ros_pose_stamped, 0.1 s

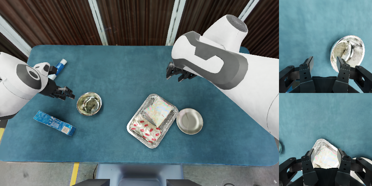R 529 -170 196, 0 32 -95, -6 -95 -32, 50. L 476 342 92, -3 -33 -94, -4 -94 33, 50. Camera 199 -19 834, 37 1 -93, 0 -100 -1
right_pose: {position: {x: 0.5288, y: -0.1697, z: 0.1958}, orientation: {x: -0.987, y: 0.028, z: 0.004, w: 0.160}}
right_gripper: {position: 0.0496}
left_pose: {position: {x: 0.4756, y: 0.3425, z: 0.0919}, orientation: {x: 0.985, y: -0.024, z: -0.011, w: 0.169}}
left_gripper: {position: 0.0502}

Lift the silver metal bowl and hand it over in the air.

right_pose: {position: {x: 0.4904, y: -0.1582, z: 0.2033}, orientation: {x: -0.984, y: -0.006, z: 0.001, w: 0.179}}
right_gripper: {position: 0.0498}
left_pose: {position: {x: 0.4517, y: 0.3245, z: 0.0997}, orientation: {x: 0.983, y: 0.005, z: 0.002, w: 0.181}}
left_gripper: {position: 0.0500}
